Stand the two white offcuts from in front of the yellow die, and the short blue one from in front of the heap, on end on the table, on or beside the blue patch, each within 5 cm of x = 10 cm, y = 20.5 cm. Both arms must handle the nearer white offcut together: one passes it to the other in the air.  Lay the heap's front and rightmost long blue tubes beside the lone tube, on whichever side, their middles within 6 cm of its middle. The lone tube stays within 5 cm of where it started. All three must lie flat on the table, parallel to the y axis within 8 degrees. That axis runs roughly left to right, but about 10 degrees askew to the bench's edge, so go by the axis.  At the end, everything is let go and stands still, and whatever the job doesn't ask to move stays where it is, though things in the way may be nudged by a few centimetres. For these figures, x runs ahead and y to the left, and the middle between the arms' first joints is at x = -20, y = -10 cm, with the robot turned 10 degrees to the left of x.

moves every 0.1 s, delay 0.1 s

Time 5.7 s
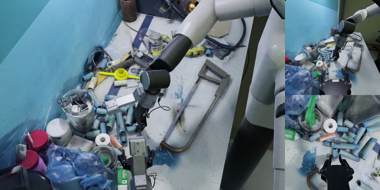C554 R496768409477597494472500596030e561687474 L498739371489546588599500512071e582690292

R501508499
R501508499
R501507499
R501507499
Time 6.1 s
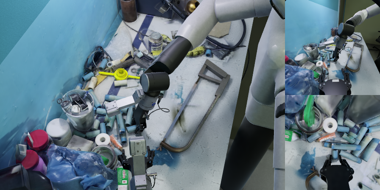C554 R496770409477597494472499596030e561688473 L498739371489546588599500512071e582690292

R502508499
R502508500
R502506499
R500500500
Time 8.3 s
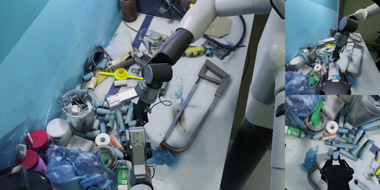C554 R497762409473595487464503593022e563686481 L498739380492546588600499510044e579691293

R507480521492485509490 L502496525501506501500
R508482524492485509490 L502496526502507501500
R509485524492484508490 L501497525502507500500
R508488525492485508490 L501497525502508500500e480507511
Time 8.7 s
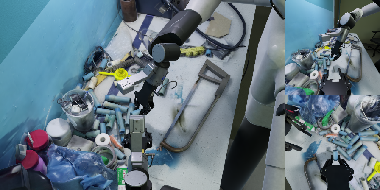C554 R499754416467589468443508582022e570682499 L500738389499545589600499501044e573694296

R507490523492485509490 L501497525502508501500e479506512
R507492521493485508490 L501497525502509501500
R507494519493485508490 L501497525502509500500
R505494517492485509490 L501497526502508500500
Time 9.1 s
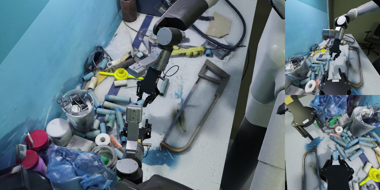C554 R502750423466579450425509566022e579677512 L500738398510543590599499489044e566697301

R505496515492486508490 L501498526502507500500e479503514
R504497515493486508490 L502498526502507500500e479500513
R503497512493485508490 L502499524501507501500
R502498512493485508490 L502499525501506501500
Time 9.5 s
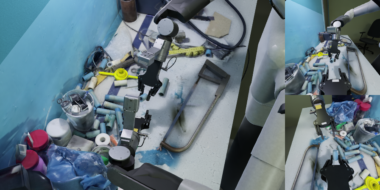C554 R505747427470568433411506546022e585675517 L501738408519541589598499480044e559700307

R501499510493488507490 L503500525501505500500
R501501509494490506490 L503500525501504500500e484499512
R502502506497494503490 L504501525501503500500e485497510
R501502504 L504503522
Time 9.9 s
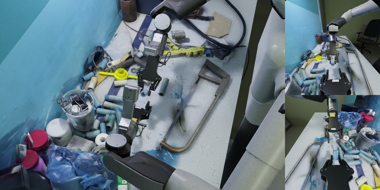C554 R505746430476558423405500530022e586675518 L502738417524540589597500474044e554702313

L503501514
L503502512
L502503513500501500500e493497505
L504503512e492496504
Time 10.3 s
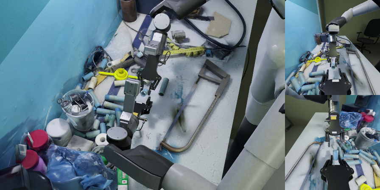C554 R505746431476558422404500529022e586676518 L503739423525540588596500473044e551702315

L502503508
L502502507
L502502508
L502502507
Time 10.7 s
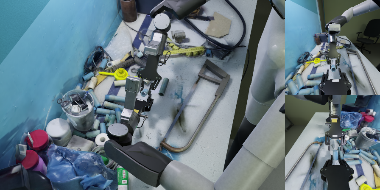C554 R505746431476558422404500529022e586676518 L504740426525540588596499473044e549701316

L502502507e495496501
L502502507e495495501
L502502505
L501501503
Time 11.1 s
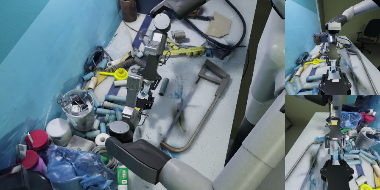C554 R505746431476558422404500529022e586676518 L505741429526540588596499472044e548701317

L501500502
hold
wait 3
L500499501500500501468
L500499501500500501468
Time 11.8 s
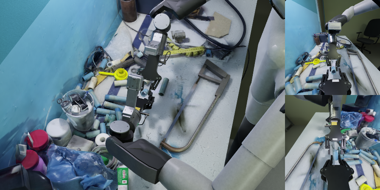C554 R505746431476558422404500529022e586676518 L505742429525540588596500472039e548701317

L501499500500501500478
L500500500500500500490
L500500500500500500490
L500500500500500500490
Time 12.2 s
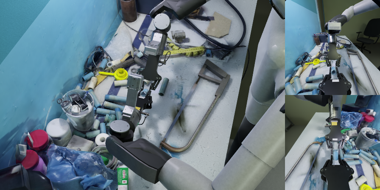C554 R505746430476558422404500529022e586676518 L505742430526540588596500472022e548701317

R500500501500499500521
R500500501500499500521
R499500500500500500516
hold
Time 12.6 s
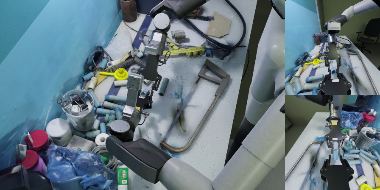C554 R505746431477558422404500528039e586676518 L505742430526540588596500472022e548701317

hold
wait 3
R503494509500500500491 L497496489
R505488518500500500491 L494492478
R505490525501501500493 L493495468497499501490
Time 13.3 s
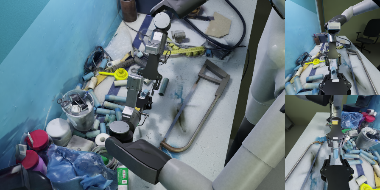C554 R506745432478558422404500528036e587675519 L505741427526540588596500472022e548700316

R504494524502502500500 L496501464494499502490
R505497524502502499500 L499503462493499502490
R504499516 L500502476496500501490
R503502516503502499500 L501505476494500501490
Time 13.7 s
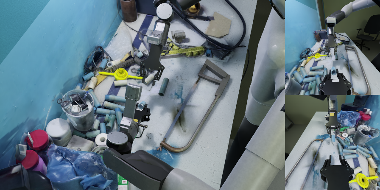C554 R508743441477559423404501530032e591672522 L503740414524547585596500473022e551694308

R505504518504503498500 L501508469490499502490e504477482
R505503523505504498500 L500510461487498502490e506472478
R503502517504502499500 L500505473491499502490
R503503517504503498500e509501504 L501506475491499503490
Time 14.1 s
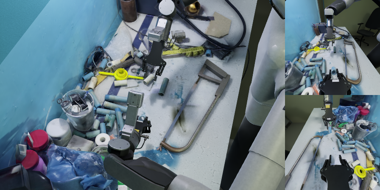C554 R510744447475564427406501533032e595670524 L503743402522558579597499474022e553686302

R504505520506505497500e511500505 L502510469489499503490
R505506523507506496500 L502512463487498503490
R504504514504503498500 L502507477492499502490
R503504517506504497500 L502508478490499502490
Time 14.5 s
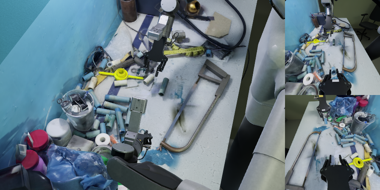C554 R511746454474570434408503538032e598669526 L503747391517569570597499476022e556680297

R505509525510507495500 L502512471485499503490
R504506522509506497500 L501509475488499503490
R504507522509506496500 L501509478487499504490
R506511527512508494500 L501514474482498504490
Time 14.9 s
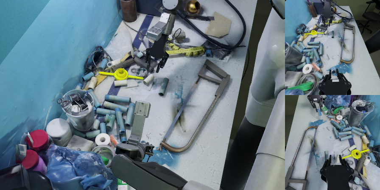C554 R513749462474579444411503546032e600667527 L504751381514581557598499478022e557676295

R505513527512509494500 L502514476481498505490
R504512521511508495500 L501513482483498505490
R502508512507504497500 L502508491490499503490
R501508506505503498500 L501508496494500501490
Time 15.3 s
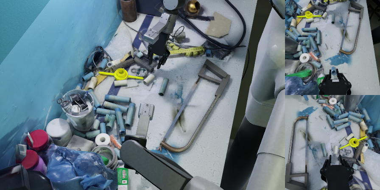C554 R515754471475588460417502556032e600666527 L504757371507593536598500482022e558674294

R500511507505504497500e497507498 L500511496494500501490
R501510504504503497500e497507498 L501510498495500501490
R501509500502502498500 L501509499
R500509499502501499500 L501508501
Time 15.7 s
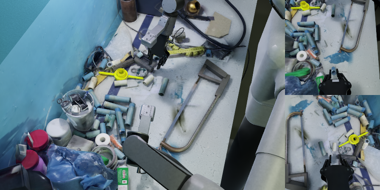C554 R515757474476591467420501559032e599667526 L504761370505596529598500482022e557675295

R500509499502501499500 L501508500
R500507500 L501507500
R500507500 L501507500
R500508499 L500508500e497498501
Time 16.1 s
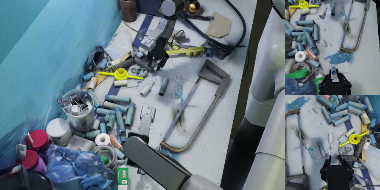C554 R514759473477592469420500560032e597668526 L504763370505596529598500482022e557676296

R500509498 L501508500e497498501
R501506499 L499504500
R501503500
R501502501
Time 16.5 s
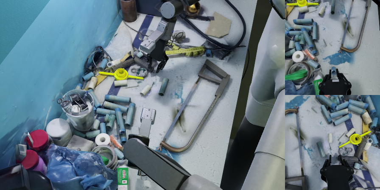C554 R514761473477592469420500560032e596669525 L504766370505596528598500482022e556676296

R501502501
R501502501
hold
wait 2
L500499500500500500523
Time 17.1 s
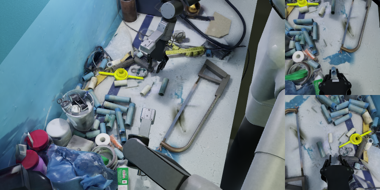C554 R514762473477592469420500560032e597669525 L504766370505596528598500482022e556676296

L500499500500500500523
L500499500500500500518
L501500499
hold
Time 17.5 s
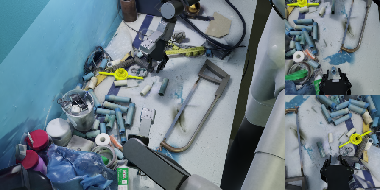C554 R514762473477592469420500560032e597669525 L504765370505596529598500482043e556676296

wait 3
R497499491501500500505
R494498483501500500505
R493497474
R493497475499497500500
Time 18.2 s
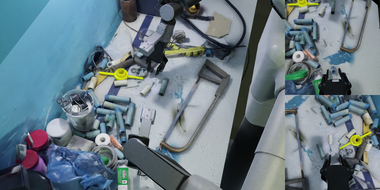C554 R513762470477593471421499561036e594670524 L504765370505596528598500482044e556676296

R496498483
R496499486
R496499487500498500500
R497499487
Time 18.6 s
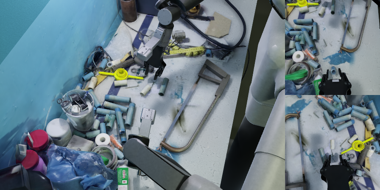C554 R511762464478593470419500559036e591671522 L504765370505596529598500482044e556676296

R497499489500498500500
R497500491
R497500490500498500500
R498500493
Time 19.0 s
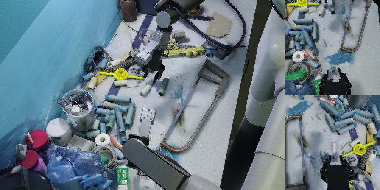C554 R510762460478593469418499557036e588671520 L504765370505596529598500482044e556676296

R498499493
R498500492
R498500491
R499499494
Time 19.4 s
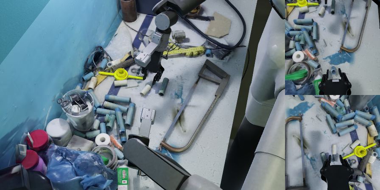C554 R509762458479593469417499556036e587672519 L504765370505596529598500482044e556676296

R499499497
R500499498
R500499498
R500499498
R500499498
R500499498
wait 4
R499507498499498500500
R498512496
R499513499
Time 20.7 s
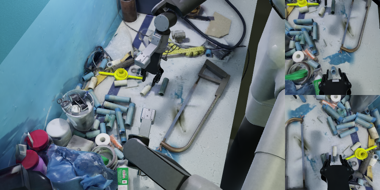C554 R509763456479592468416500555036e586672518 L504765370505596529598500482044e556676296

R499511499501499500500
R499510500
R499510499
R499508500
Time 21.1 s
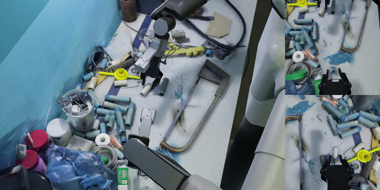C554 R508767455479592468416500554036e584674517 L504765370505596529598500482044e556676296

R499508500
R499508500
R500509500
R500506501
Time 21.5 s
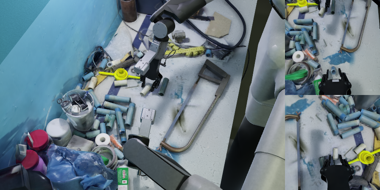C554 R508769455479592468416500554036e583675516 L504765370505596529598500482044e556676296

R500503501
R499501501
R499501501
R499501502
R500501502
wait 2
R500501501500499500475
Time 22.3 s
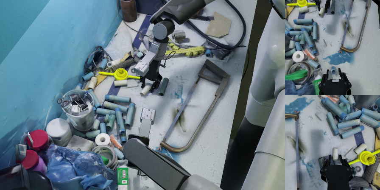C554 R508770455479593468416500554036e583676516 L504765370505596529598500482044e556676296

R500500501500499500475
R500500501500500500483
R500499500500500500490
R500499500500500500490
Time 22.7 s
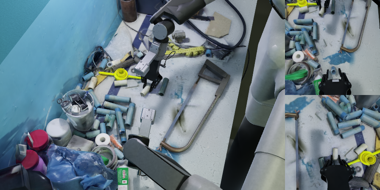C554 R508771455479593468415500553022e583676516 L504765370505596529598500482044e556676296

R500499500500500500490
R500488500 L500489501
R499478500 L499478501
R497467494498499501490 L497471508
R496464488496499502490 L496470515502500500500
R496468482494498504490 L497474524506501499500
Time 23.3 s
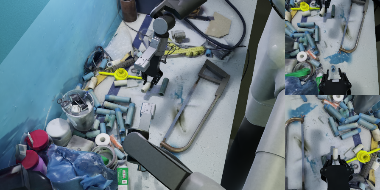C554 R508762453480592467415501553022e584673517 L504758371506596529598499482044e556674295

R496475479492496505490 L496478528509501499500
R497482478489495505490 L497482530512501498500
R497486479487495506490 L496483530514501497500
R499491482485494507490e513514505 L496486530516502496500
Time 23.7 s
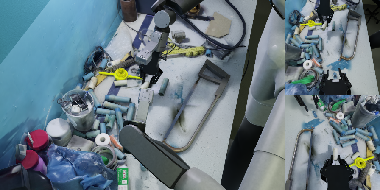C554 R506752445476585454412501548022e586672519 L504749383509590542598499480044e554675297

R501493484484493507490e513517504 L497488531518502496500
R500496487483494506490 L496490531518501496500
R500497489483494506490 L497491530518501495500
R500499491485495506490 L497491531519502495500
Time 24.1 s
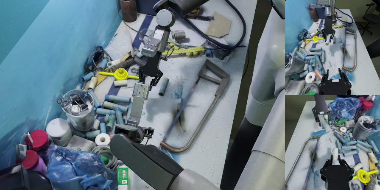C554 R506748437474569432407502538022e590677520 L503743395515576563597499477044e552679299

R500499492486495506490 L497492531519502495500
R500499492488495505490 L499493532517502495500e491515514
R500499492489496504490 L500494532516502495500e490515516
R500498492492497503490 L500495531514502496500
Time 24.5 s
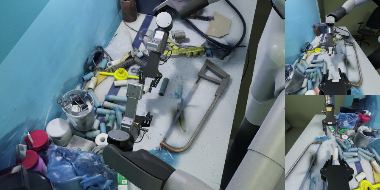C554 R506747434474554420405500531022e591682519 L502740407521558579597499474044e550685303

R500500493495498502490 L500497530512501497500
R499499494497499501490 L502500527508501498500
R500500496 L502502523506501498500
R500499497 L501501514503500499500
